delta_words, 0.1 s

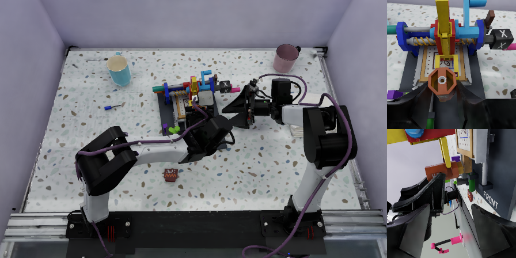R 112 834 510, -96 23 16, 21 97 -9, 69. L 12 826 514, -15 26 95, 99 1 15, 36. Camera 949, 0 88 48, 100 0 0

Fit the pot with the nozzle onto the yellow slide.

R right 0 tipaway 0 open 1 L right 7 up 10 away 13 tipaway 1 cw 1 tipright 1 close 36
